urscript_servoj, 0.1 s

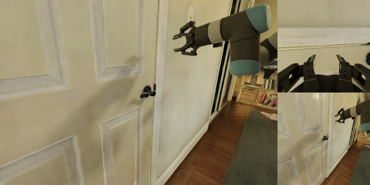R joints -195 -68 112 -211 -86 89, 717 -36 374, 96 -18 -21, -21 5 -98, 42. Camera 418 568 353, 62 -72 -31, -75 -66 1
servoj([-3.4049, -1.1933, 1.9528, -3.6849, -1.4990, 1.5619])
rq_move(128)

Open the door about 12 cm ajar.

servoj([-3.3491, -0.9617, 1.9022, -3.9407, -1.4939, 1.5612])
